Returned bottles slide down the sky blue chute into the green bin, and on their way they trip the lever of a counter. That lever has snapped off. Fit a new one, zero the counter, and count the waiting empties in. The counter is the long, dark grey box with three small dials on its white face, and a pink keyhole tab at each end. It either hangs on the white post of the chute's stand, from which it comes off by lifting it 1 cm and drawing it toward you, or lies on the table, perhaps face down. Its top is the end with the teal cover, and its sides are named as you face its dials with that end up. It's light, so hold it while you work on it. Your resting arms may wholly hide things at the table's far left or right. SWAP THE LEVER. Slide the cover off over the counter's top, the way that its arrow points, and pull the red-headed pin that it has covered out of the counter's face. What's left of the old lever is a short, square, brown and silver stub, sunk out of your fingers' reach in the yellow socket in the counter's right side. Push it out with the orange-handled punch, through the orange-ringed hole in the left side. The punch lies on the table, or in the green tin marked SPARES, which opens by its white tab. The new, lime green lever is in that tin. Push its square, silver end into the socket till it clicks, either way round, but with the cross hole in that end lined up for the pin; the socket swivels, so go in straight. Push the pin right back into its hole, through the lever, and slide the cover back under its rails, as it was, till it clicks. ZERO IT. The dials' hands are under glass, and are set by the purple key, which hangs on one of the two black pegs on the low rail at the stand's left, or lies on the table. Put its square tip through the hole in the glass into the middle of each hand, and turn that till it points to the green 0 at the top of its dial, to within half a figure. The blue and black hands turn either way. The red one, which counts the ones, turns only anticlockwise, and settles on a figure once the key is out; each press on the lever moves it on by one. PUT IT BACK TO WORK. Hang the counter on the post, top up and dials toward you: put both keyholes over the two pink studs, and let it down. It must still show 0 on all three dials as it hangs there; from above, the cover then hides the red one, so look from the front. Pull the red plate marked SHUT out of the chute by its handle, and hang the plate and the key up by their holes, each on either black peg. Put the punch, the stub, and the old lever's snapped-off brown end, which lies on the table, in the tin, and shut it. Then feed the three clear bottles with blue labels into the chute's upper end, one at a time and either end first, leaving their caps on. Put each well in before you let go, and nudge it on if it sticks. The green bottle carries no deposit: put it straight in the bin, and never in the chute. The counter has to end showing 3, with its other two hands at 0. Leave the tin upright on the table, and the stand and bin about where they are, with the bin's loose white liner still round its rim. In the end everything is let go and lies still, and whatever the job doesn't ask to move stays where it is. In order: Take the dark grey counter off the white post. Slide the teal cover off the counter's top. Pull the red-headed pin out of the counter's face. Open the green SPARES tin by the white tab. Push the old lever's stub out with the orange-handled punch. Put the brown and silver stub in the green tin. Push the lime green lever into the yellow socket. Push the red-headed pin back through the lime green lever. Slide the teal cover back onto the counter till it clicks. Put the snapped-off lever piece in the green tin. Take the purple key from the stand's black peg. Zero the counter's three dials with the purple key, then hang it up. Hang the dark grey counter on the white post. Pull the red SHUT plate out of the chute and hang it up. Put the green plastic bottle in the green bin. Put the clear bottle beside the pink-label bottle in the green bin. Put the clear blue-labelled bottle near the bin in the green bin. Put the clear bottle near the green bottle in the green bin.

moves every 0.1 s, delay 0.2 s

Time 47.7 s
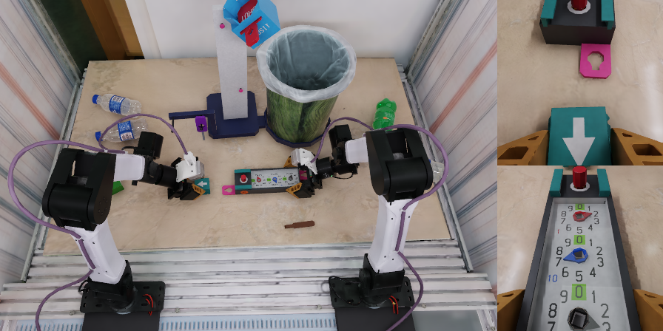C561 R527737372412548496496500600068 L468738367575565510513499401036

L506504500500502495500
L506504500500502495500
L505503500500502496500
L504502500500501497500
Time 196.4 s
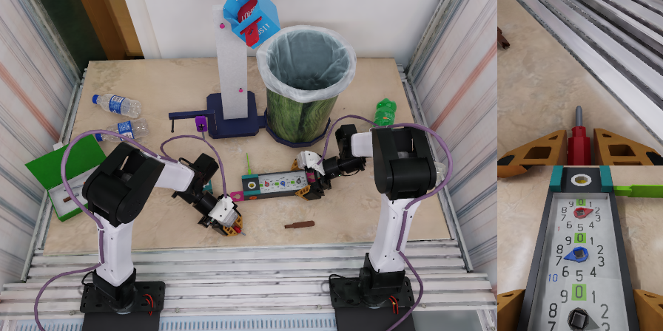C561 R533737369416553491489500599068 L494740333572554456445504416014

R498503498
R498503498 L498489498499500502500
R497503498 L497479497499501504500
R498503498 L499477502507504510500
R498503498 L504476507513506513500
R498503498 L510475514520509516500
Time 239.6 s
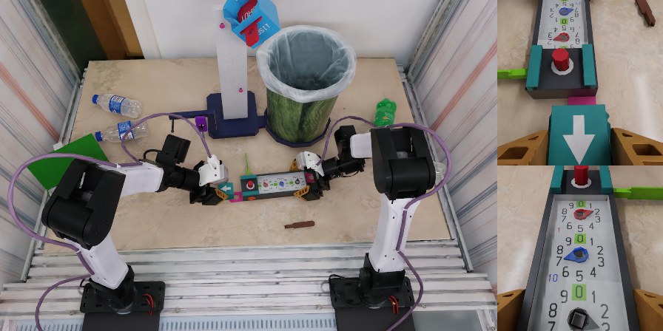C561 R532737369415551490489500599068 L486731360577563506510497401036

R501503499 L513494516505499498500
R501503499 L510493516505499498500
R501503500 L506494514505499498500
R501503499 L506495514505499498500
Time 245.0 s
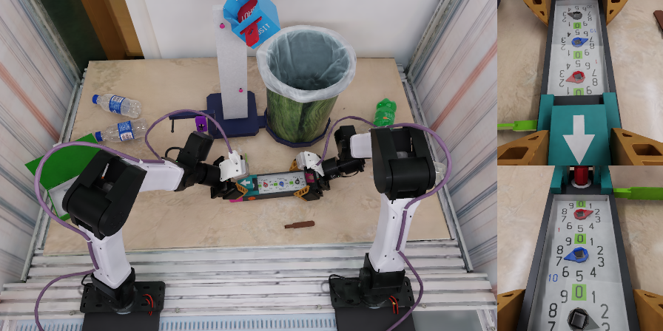C561 R532737369415551490489500599068 L499732365578561509511501401036

R501503499 L512495500502502497500
R501503499 L513494500503503496500
R501503500 L511494499503503496500
R501503499 L509495500503504497500
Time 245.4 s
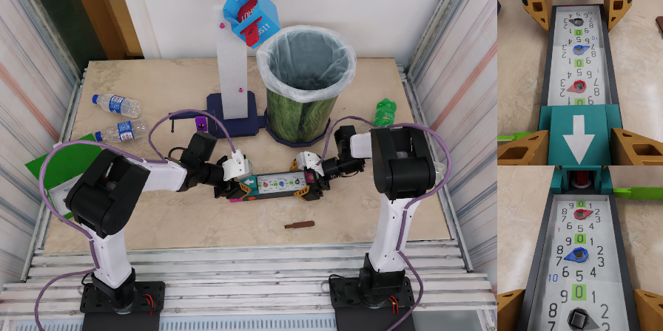C561 R532737369415551490489500599068 L501732365579561510511501401036

R501503499 L508495501503506497500
R502503499 L506496501502503497500
R501503499 L503498501501501498500
R501503499 L502498500502500498500
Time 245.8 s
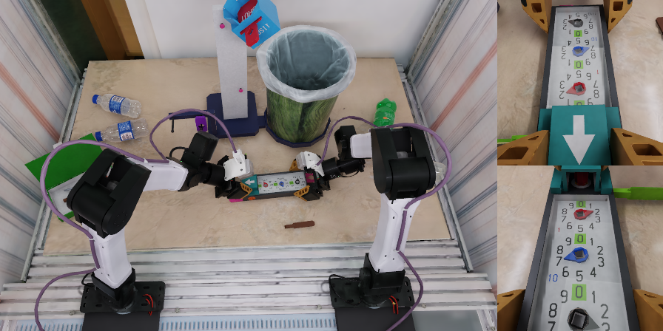C561 R532737369415551491489500599068 L502732365579561509511500401036

R501503500 L502498500
R501503499 L502498500
R501503499 L502499500
R501503500 L502499500
R501503499 L502498500
R501503499 L502499500
R501503500 L502499500
R501503499 L502499500
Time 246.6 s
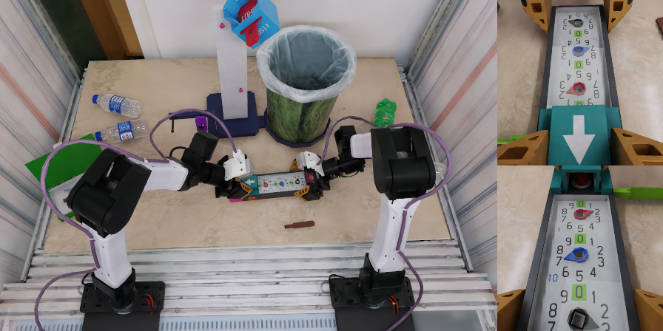C561 R532737369415551491489500599068 L502732366579561509511500401036

R501503499 L502498500
R501503500 L502498500
R501503499 L502499500
R501503500 L502499500
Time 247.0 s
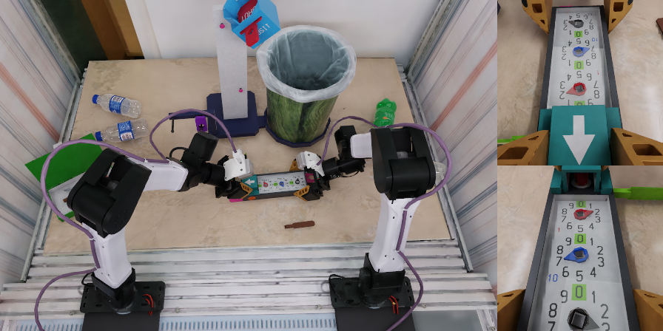C561 R532737369415551491489500599068 L502732366579560509512500401036

R501503499 L501499500
R501503500 L501498500501500499516
R501503499 L502499500501500499516
R501503500 L500500499500500500510
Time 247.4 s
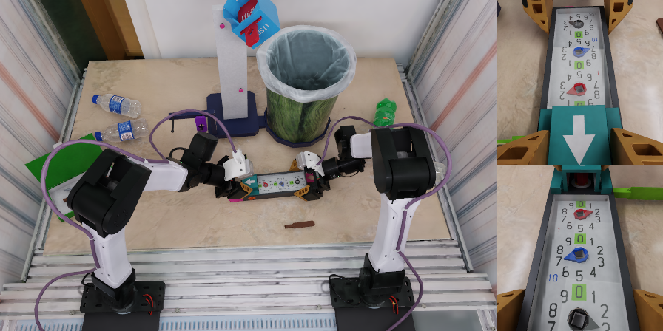C561 R532737369415551491489500599068 L502732366580560510512501401039

R501503499 L496504498
R501503499 L495505497497500502500
R501503499 L495505497497500502500
R501503499 L487499493495500503500
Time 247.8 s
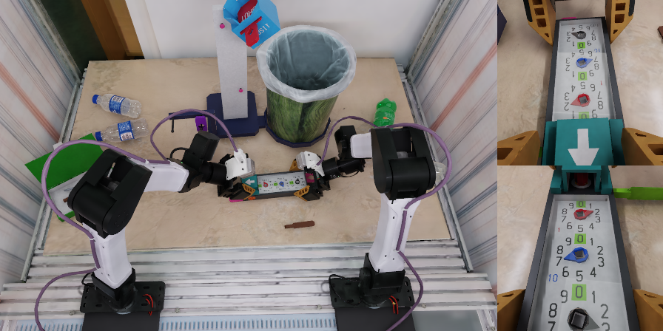C561 R532737369415551491489500599068 L504730366581558511511504401051

R501503499 L480493489493500504500
R501503499 L479487488494499506500
R501503499 L482479489497499506500
R501503499 L494478484497497513496
R501503499 L502484479495494522500
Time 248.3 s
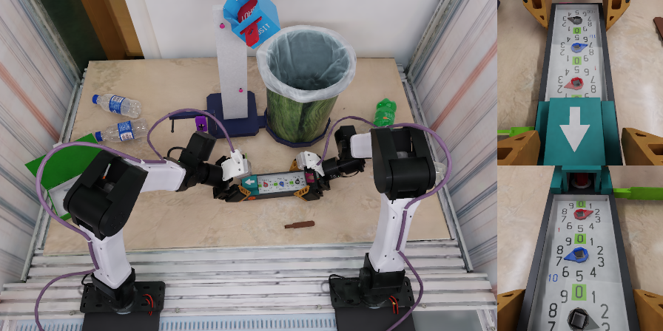C561 R532737369415551491489500599068 L500730364578562509513498401051

R501503499 L519484468495495528495
R501503499 L531479460496496531495
R501503499 L534483456497496530495
R501503499 L532489456497496529500
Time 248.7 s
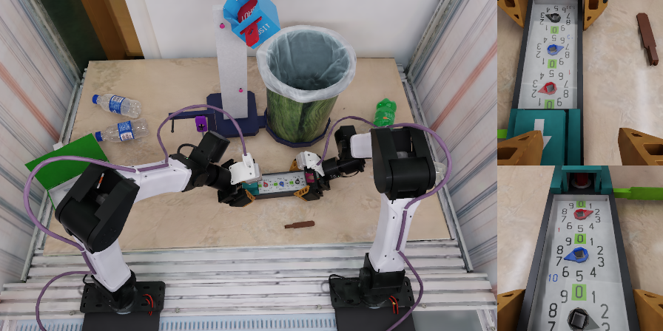C561 R532737369415551491489500599068 L505727356566575506512497401046

R501503499 L530506464496495528500
R501503499 L530521471495495528500
R501503499 L528527483497495524500
R501503499 L528523491500495519500
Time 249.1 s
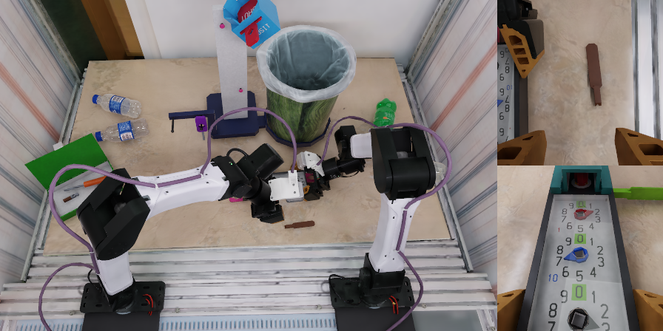C561 R532737369415551491489500599068 L523722341549587502508497400042

R501503499 L517517499502495513500
R501503499 L508515503502496509500
R501503499 L497509504502496507500
R501503499 L496503505502497506500
